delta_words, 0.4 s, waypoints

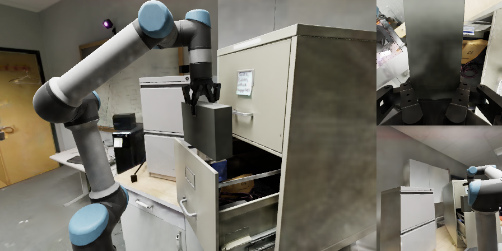R 47 101 646, 3 100 2, 91 -4 41, 52. Camera 650, -1 23 97, 100 4 0

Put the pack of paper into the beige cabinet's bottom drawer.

R right 13 down 37 near 46 tipaway 1 ccw 1 tipright 2 close 39
